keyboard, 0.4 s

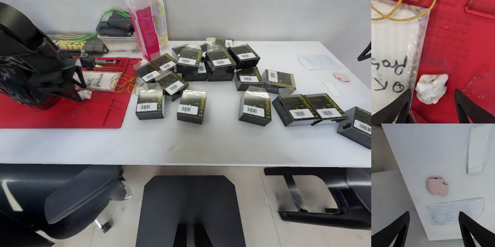R 581 217 353, 2 99 17, -99 -1 14, 64. L -336 275 269, 2 100 1, 18 1 -98, 58. Base. Camera 299, 0 87 49, 100 0 0

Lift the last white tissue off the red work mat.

L> f7 w1 x1 B 0 0 -0.1
